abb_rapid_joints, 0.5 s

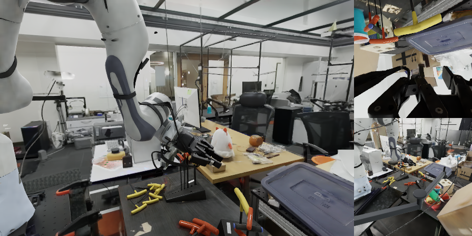R joints -46 31 38 -131 -127 119 155, 595 -203 298, 54 -71 -46, 83 53 15, 36. Camera 162 -579 570, 56 81 -20, 82 -57 -2
MoveAbsJ [-45.9,31.3,38.1,-131.2,-127.2,118.9,155.1], vmax, fine, tool0;
g_MoveTo 35.7;

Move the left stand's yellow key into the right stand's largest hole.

MoveAbsJ [-42.8,34.9,46.0,-123.0,-105.2,115.7,147.5], vmax, fine, tool0;
g_MoveTo 35.8;
